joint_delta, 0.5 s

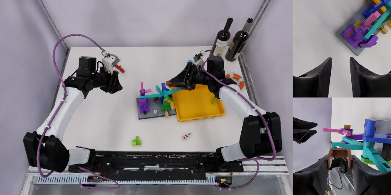R joints 11 83 57 -6 -47 49, 329 -93 225, 41 83 -37, 8 -44 -90, 37. L joints -11 75 65 -36 29 10, 314 167 222, 51 -59 -62, -61 -76 23, 27. Camera -170 12 970, 49 3 -87, 1 -100 -3

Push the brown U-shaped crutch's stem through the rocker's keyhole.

R523504490524501535463 L488500524482481500501
